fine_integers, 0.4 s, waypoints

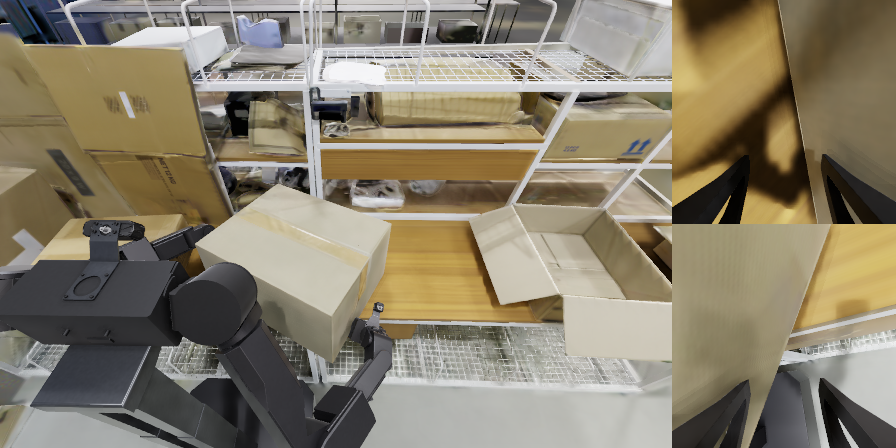R 176 -496 63, 63 23 -74, -14 -90 -40, 53. L 457 12 62, -13 -47 -87, -55 -70 46, 56. Camera -268 -427 1014, 70 2 -71, 2 -100 -1
17610,-49589,6293,-26174,3819,-9035,5287,45727,1181,6155,25058,-7996,237,5582

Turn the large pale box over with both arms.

18812,-49516,14271,-25747,2660,-10754,5344,44438,704,14224,23655,-7866,2438,5696
